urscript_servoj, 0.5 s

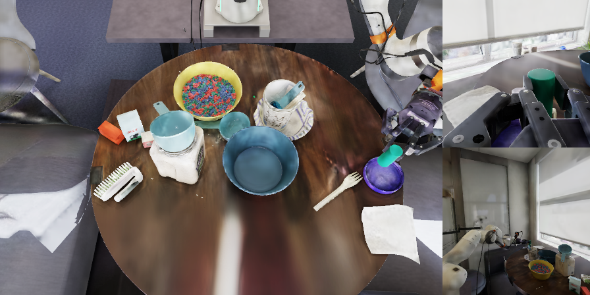R joints 42 53 -3 -67 -92 99 -59, 764 321 98, 76 -65 -1, -65 -76 -1, 29. Camera 1109 -60 798, -45 0 -89, -1 100 0
servoj([0.7374, 0.9230, -0.0439, -1.1759, -1.6066, 1.7195, -1.0250])
rq_move(171)

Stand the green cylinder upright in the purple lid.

servoj([0.7205, 1.0215, -0.0360, -1.0510, -1.5995, 1.7540, -1.0654])
rq_move(255)
